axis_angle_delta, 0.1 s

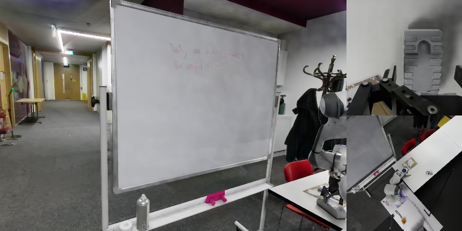R 256 -433 50, 0 0 -100, 44 90 0, 88. Camera -144 843 659, 86 -49 -15, -49 -87 4

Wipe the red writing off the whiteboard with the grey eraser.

position: 0.3 -0.3 -1.5; rotation: 0.06 0.78 0.62 0.3; gripper: 8.8
